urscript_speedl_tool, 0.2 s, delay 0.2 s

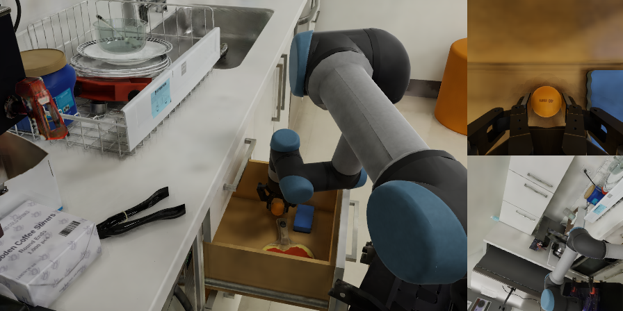R 135 901 1125, 0 97 25, 97 6 -24, 38. Camera 556, 0 54 84, 100 0 0

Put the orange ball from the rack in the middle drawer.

speedl(in_tool([0.000, 0.001, -0.001, -0.03, -0.04, -0.01]), a=5)
rq_move(74)
